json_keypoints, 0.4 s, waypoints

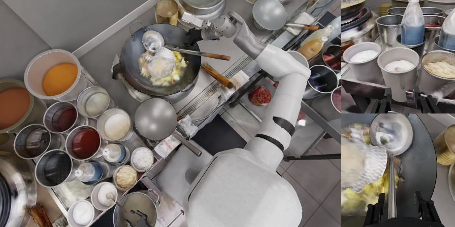R 524 -502 297, 67 6 -74, 34 -91 23, 50. L 191 329 193, 96 15 -22, 15 -99 0, 36. Camera 195 34 1079, 17 -21 -96, -78 -63 0
{"right": {"points": [443.8, -509.5, 385.9, 512.6, -470.3, 289.1, 536.4, -533.8, 305.5]}, "left": {"points": [75.2, 311.1, 219.8, 195.1, 301.3, 193.1, 186.5, 356.6, 193.0]}}

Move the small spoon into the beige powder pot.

{"right": {"points": [443.6, -509.4, 385.5, 512.6, -470.3, 288.9, 536.3, -533.8, 305.4]}, "left": {"points": [91.7, 311.0, 207.7, 211.6, 302.3, 180.5, 202.5, 357.5, 180.4]}}
